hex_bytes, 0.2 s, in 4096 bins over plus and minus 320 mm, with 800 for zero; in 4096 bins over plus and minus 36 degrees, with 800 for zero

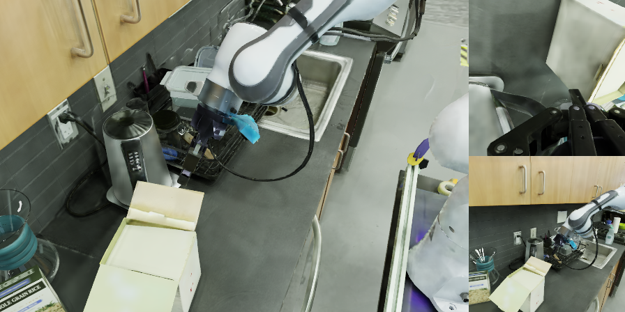R -109 613 567, -42 79 -45, -2 -51 -86, 0. Camera 801, 0 69 72, 100 0 0

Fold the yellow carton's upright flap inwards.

80086583585180D7F2FF6
